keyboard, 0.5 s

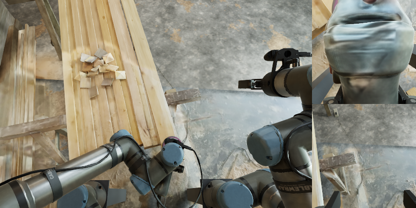R 344 578 350, -1 87 50, 100 1 0, 88. L 38 919 108, 0 100 0, 94 0 -33, 65. Camera 1014, -1 90 43, 100 2 0

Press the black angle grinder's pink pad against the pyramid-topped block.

L> f4 x40
